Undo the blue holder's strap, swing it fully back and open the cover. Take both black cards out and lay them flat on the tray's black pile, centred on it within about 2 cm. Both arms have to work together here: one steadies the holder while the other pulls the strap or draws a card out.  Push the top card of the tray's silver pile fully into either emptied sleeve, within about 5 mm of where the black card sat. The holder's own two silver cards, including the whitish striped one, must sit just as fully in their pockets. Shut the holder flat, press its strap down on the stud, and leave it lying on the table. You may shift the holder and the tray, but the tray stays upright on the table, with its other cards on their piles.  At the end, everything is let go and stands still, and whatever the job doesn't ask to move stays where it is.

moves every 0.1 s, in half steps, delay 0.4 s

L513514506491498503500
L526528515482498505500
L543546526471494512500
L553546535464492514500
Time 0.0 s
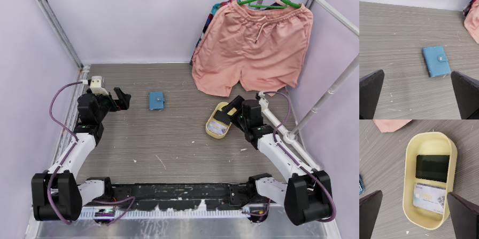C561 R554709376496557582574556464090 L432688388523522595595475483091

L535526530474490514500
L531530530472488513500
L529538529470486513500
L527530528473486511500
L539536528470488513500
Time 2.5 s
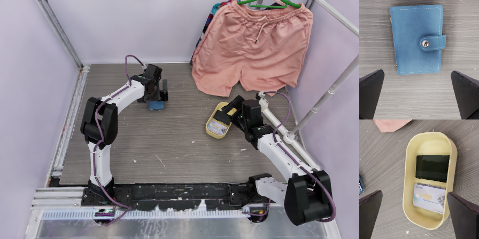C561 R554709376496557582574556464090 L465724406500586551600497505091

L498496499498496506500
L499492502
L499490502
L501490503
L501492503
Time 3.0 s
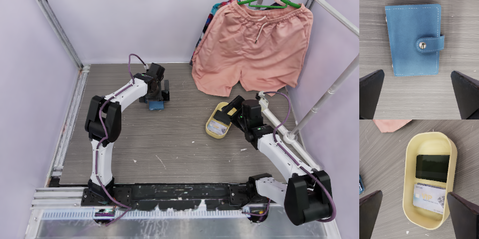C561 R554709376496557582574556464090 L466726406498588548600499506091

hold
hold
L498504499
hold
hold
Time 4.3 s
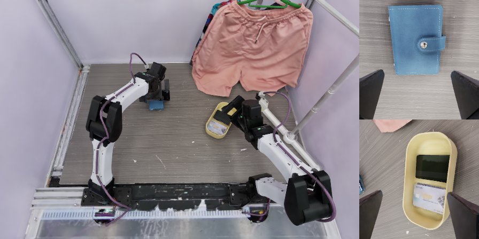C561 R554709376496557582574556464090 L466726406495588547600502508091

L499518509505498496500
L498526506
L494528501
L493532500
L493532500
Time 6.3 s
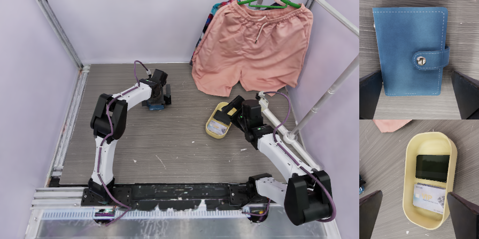C561 R554709376496557582574556464090 L467737408495588548600501509091

L500498500500500500488
L500498500500500500488
L503498499500500500488
L504498498500502500488
L504500498500502500494
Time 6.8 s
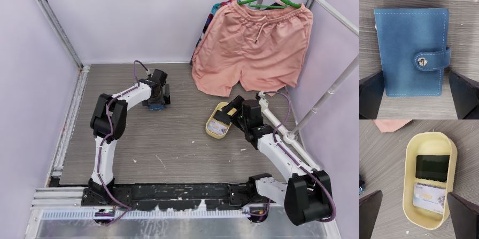C561 R554709376496557582574556464090 L467737408495588548600501509080

L504498498500502500494
L503500499500500500494
L501500498500500500504
hold
hold
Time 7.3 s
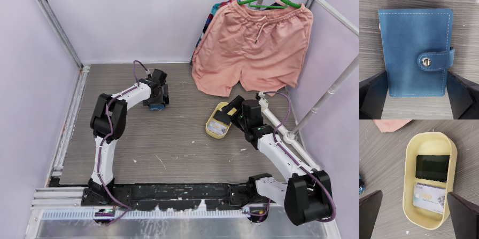C561 R554709376496557582574556464090 L466737409495587548600501509074

R492502490501492496500 L501474498
R483502482501482491500 L501448498
R470504466502470482491 L518444473500514500500
R462504453504458476491 L533440450500526500500
R469500463503466481494 L535444458504526498500
R476502465503468481494 L546450444505534496500
R476506465503468478494 L552458443505538496500
R476506465502468479500 L545470443505536496500
R471504461503464478494 L553470442508542496500
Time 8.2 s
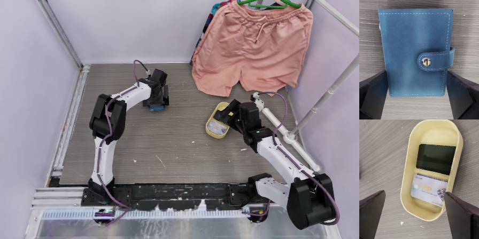C561 R550710372489558581581552474082 L467735404495589546600502506074

R473504461504464479495 L562466443511544495500
R474506463504466479500 L555464453512540493500
R472506460503464478494 L561462452512542493500
R473506461504464476494 L561466447511544491500
R476506465502468479495 L554470452510540492500
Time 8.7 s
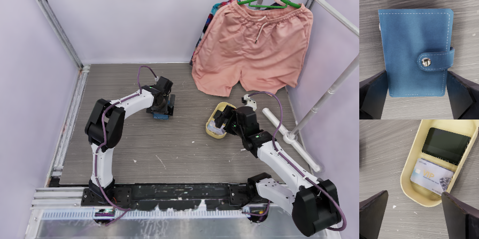C561 R545711366480558579590543491073 L474734391504590543599502487074

R475504462504466479494 L558470445510542492500
R475504462504464479494 L563470446510544492500
R477502466503468481500 L556470451510540492500
R477504463504466479494 L558470445510542492500
R475504462504464479494 L560472442508544491500
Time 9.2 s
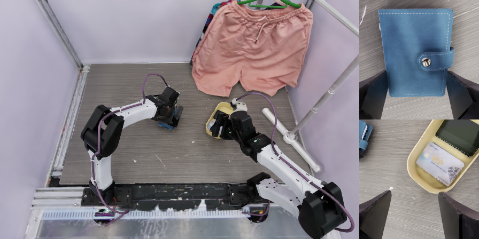C561 R538712358470561573594532512065 L484733377515590540593501463074

R476500467506468480500 L554472447508540491500
R473498465507464478494 L557474447508540491500
R471496464507464478495 L555474450508538491500
R479494474508470481500 L543474464508530491500
R479490477508472481494 L537478474507526490500
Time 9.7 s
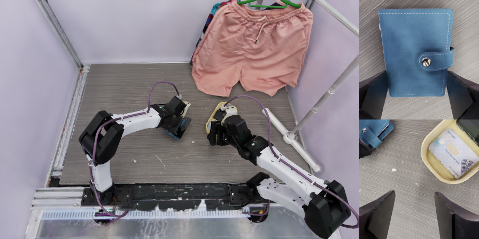C561 R533714352462564567593522531056 L491733366523590537583501444074

R481488482509474482494 L530482484507520490500
R478484483509474482500 L526484491507516490500
R476480486510476485500 L524488492508514491500
R482476495511480488500 L522492496507512490500
R484476499509484489500 L520496499506510492500
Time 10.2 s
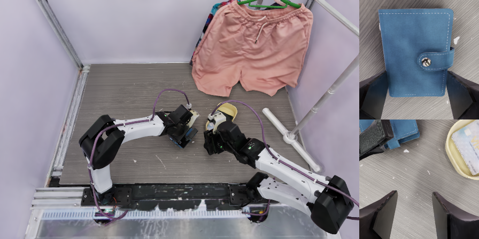C561 R528717344456569558586513550047 L497734357530590532573501431074

R487478501510488492500 L519494501506508492500
R488478504509490494495 L521496502506508492500
R489476505509492497495 L519502501504508493500
R490476508508494496500 L517506499504508493500
R490474508509494497500 L517508499503508495500
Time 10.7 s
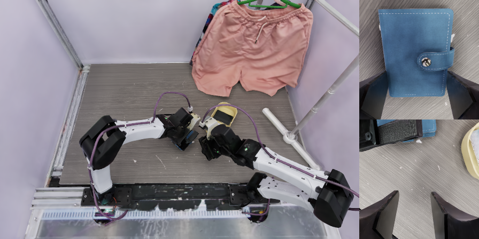C561 R525718338454572551577505563045 L498736356532589532570501429074

R489474509508496498500 L514506500503508495517
R492474512508498498500 L514504500502508497517
R494474513509500501500 L514504497502508497514
R493474514509500501500 L511506495501508498500
R493474514509500501500 L511506495501508498500
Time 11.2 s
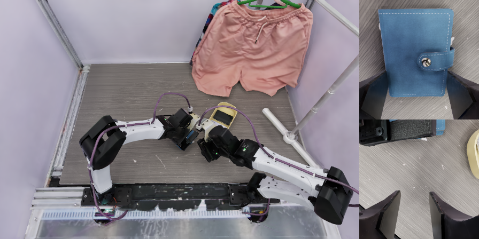C561 R524718337453573549574503567041 L499736356533588533570500429075

R494476513506500502500 L509506494500508500500
R496484509 L506506494500506500500
R499496504 L503506495
R503504499
R503504499
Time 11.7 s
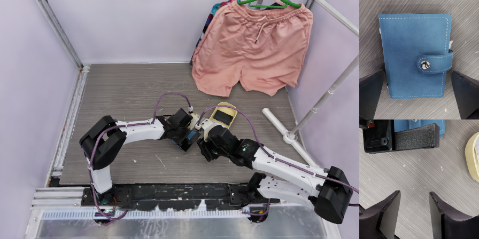C561 R523716338453572550574501567041 L500736357535587534570500428090

hold
hold
L494476494
L488450489
L482438488499496494494
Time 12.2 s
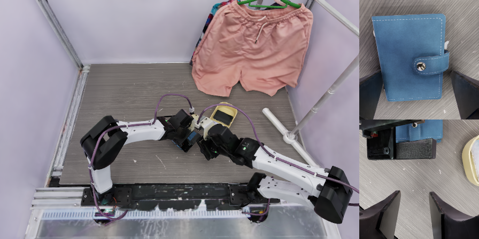C561 R523715338453572551574500568041 L501737356536587533568500427090

L477424487501492488494
L482430495503482473488
L479450498502474465488
L483472501500468460488
L491476513500462452488
R482510517498498499500 L500470522504460447488
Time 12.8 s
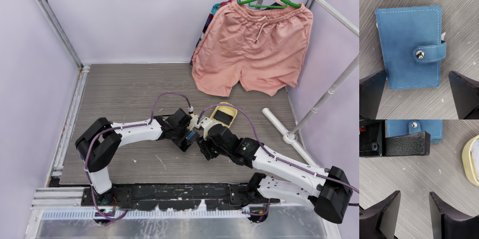C561 R523715338453572551574500568041 L499732354537587533568499426084

R463518533496496495500 L508460527507460442488
R443524553494492494500 L512454529509464443488
R431514564496490499500 L513452530508466448488
R428504565499490504500 L516452530509470453488
R444490549503492509500 L517454528508478462488
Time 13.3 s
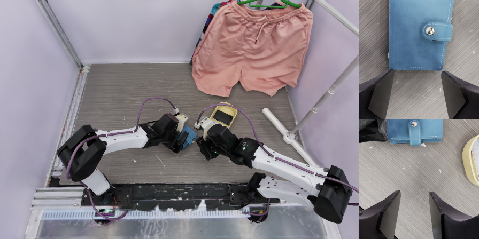C561 R522716339454573550573500568041 L493732351546580538577486438062

R449492541504492508500 L513456528507478464488
R459494533501492506500 L508458527509478465488
R460498536501492503500 L503462524508478467488
R465500532501494503500 L503462524507480468488
R473498523502496504500 L507458526507482471491
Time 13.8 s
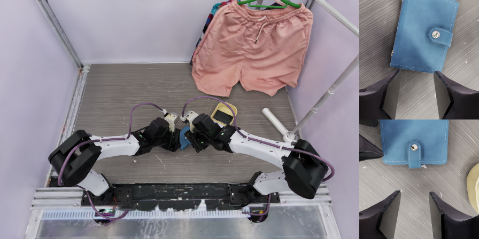C561 R513722348458579544571499570041 L493731352555569548581470450040

R478496519501496506500 L506458528508480469488
R478496519501496506500 L503460524508480469488
R476496522501496506500 L499462523507478468490
R477496521 L499460526507476468500
R481494514 L499458531509474465494
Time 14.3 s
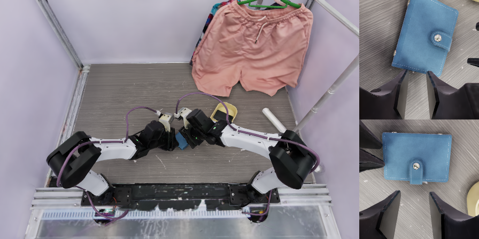C561 R509724352458581542569499572041 L492731352558563552581462456023

R486492510 L499456531510474463495
R489490509 L499458531510474466494
R489490509 L498458532510476471500
R489490509 L501458534509480475500
R490492508 L501464532508484481500
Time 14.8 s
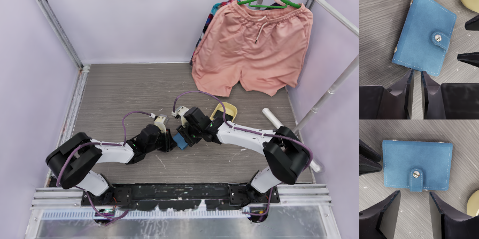C561 R507725355457581540568499573041 L491732351561556556579452462007

R492496504 L498470528506486487500
L496476524504486491500
L496480521504488493500
L496482521504490493500
L499482516504492493500
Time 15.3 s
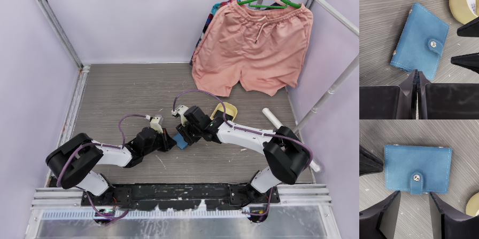C561 R505724356456580541568500573041 L491729352563548561576444465000

L501486510503496495500
L502492504
L503494499
L501496498
hold
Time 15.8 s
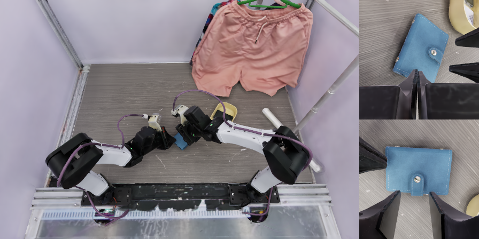C561 R505724356455579541568500573041 L491727355561545565576442469000

hold
hold
hold
hold
R502506501494500491500 L502508504499506502500
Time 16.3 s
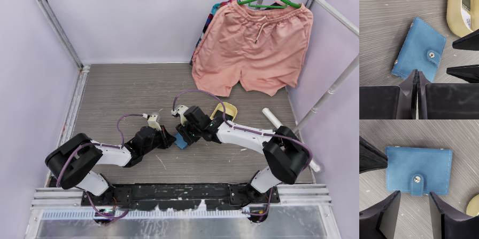C561 R505724356455579541568500573041 L491726356561544566575442469000

R501510503487502487500 L503514509499512502500
R501520503478502476500 L503520509499512502500
R509530497471502468500 L507526507501514503500
R517538489467504463500 L513524502502512501500
R523538484465504462500 L514520500503512499500
R529534478467504466500 L512520501504508501500
R530528477471504471500 L507522500504508501500
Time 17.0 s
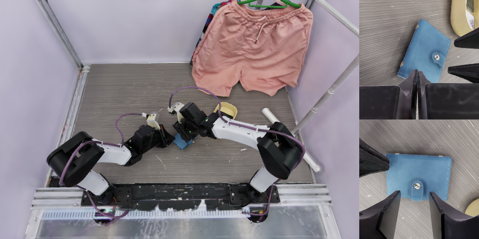C561 R502724358458583538568500573041 L489728357561545565575442470000

R530526477478504478500 L506518499504506501500
R527528477484504484500 L503514495502506501500
R522528478489504488500 L500514493501506503500
R519528482491504492500 L500514493499506504500
R518528483493504493500 L500514493499506504500
